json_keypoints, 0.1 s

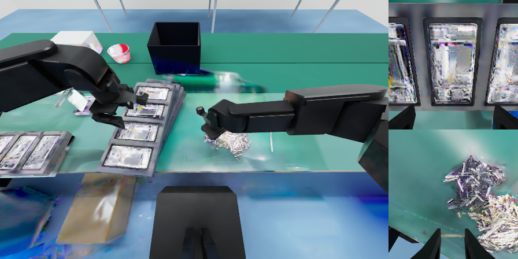R 455 -60 95, -1 1 -100, 65 -76 -2, 22. L 454 249 244, 0 0 -100, -100 9 0, 76. Base. Camera 217 23 573, 49 0 -87, 0 -100 0
{"right": {"points": [456.9, -61.2, 215.3, 441.6, -43.7, 95.7, 469.0, -76.2, 95.0]}, "left": {"points": [454.7, 249.1, 364.3, 406.1, 252.9, 244.5, 502.1, 244.6, 244.0]}, "base": [0.0, 0.0, 0.000]}

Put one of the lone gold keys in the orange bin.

{"right": {"points": [469.8, -68.9, 222.0, 456.2, -52.3, 102.4, 480.8, -81.6, 101.7]}, "left": {"points": [454.6, 249.2, 364.1, 406.0, 252.9, 244.4, 501.9, 244.6, 243.9]}}
